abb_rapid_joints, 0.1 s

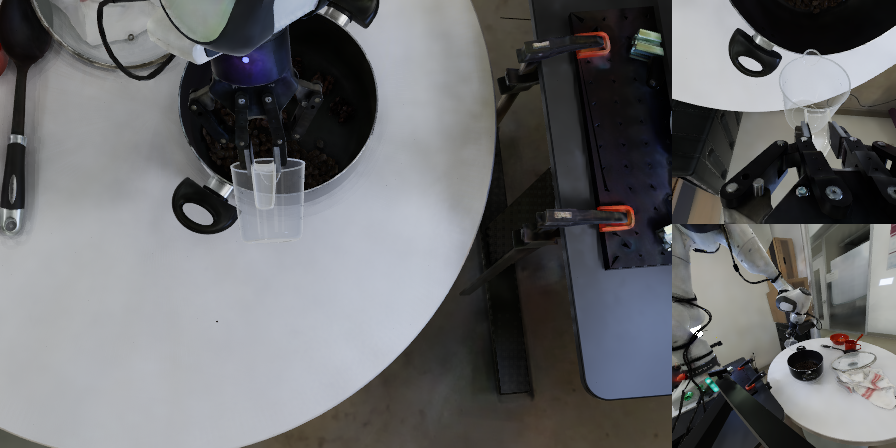R joints -26 23 15 -128 42 134 -135, 514 4 243, 2 58 -81, -100 3 0, 25. Camera 459 232 1080, -2 -18 -98, -100 9 0
MoveAbsJ [-26.3,23.4,14.6,-127.6,42.4,134.0,-135.0], vmax, fine, tool0;
g_MoveTo 25.0;

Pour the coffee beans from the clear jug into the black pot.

MoveAbsJ [-18.4,17.9,14.9,-133.7,36.9,143.9,-123.0], vmax, fine, tool0;
g_MoveTo 0.0;
